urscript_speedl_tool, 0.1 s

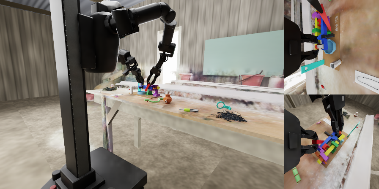R 62 137 1260, -41 86 31, 89 45 -9, 18. L 0 148 1398, 41 85 33, -64 1 77, 25. Camera 258, 0 18 98, 100 0 0

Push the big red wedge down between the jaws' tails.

speedl(in_tool([0.017, 0.004, 0.003, 0.01, -0.02, 0.04]), a=5) # right
rq_move(246) # right
speedl(in_tool([0.000, 0.000, 0.000, 0.00, 0.00, 0.00]), a=5) # left
rq_move(231) # left
